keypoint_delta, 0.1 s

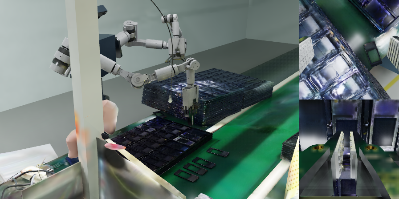R 219 735 1660, 4 100 -4, -63 -1 -77, 7. L 169 547 1999, 4 94 -34, -99 1 -10, 79. Camera 849, 0 34 94, 100 0 0

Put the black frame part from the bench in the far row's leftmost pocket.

R493508528515498495513498484 L501501501496500500505500502
